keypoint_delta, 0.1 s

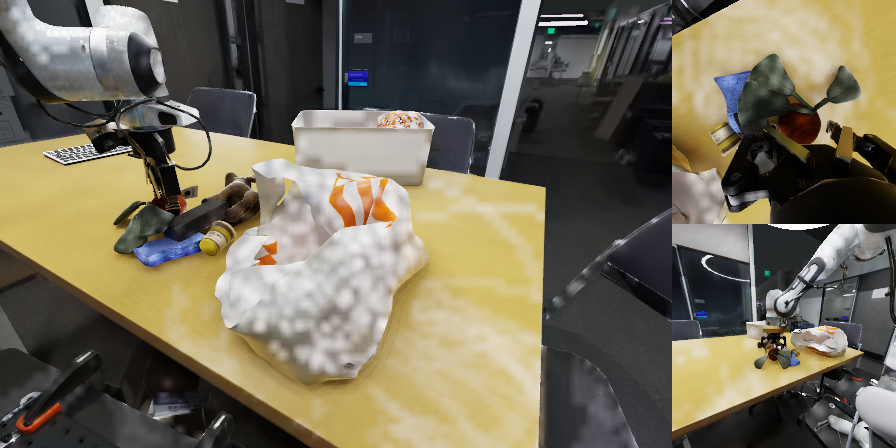R -347 289 632, 0 100 0, -64 0 77, 83. Camera 336, 1 46 89, 100 -1 0

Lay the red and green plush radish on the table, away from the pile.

R500497500498500504504500497
